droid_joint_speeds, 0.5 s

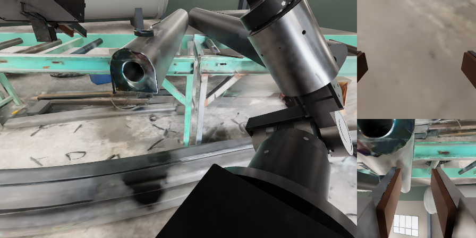R joints 49 103 -5 -53 80 128 -83, 545 -229 944, 48 -67 -56, 82 58 0, 23. L joints -81 -88 104 -100 16 46 -20, 634 470 173, 74 2 -67, 1 -100 -1, 74. Torso joints 135. Base. Head -52 37. Camera 109 -46 1017, 50 -63 -60, -78 -63 1

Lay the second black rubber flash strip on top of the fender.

[-0.79, 0.11, -0.55, -0.79, -0.78, 0.30, 0.79, 0.69, 0.00, 0.00, 0.00, 0.00, 0.00, 0.00, 0.00, 0.00, 0.000, 0.000, 0.000, -0.002, 0.00, 0.00]
